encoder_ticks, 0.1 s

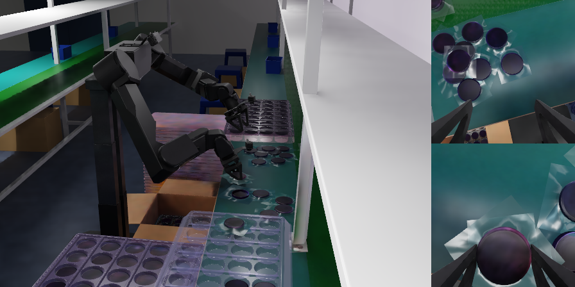R joints -35 28 68 -102 -42 -51 65, 426 -103 40, 44 11 -89, 24 -97 -1, 62. L joints 48 -41 -70 118 51 54 -69, 432 159 153, 49 -14 -86, -26 -97 1, 75. Camera 518 -1829 799, -10 93 -34, 99 10 0
1649,2363,2823,885,1575,1471,2782,62,2596,1582,1252,3386,2631,2666,1267,75

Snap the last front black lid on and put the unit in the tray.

1591,2403,2812,809,1575,1463,2838,51,2596,1582,1252,3386,2631,2666,1267,76
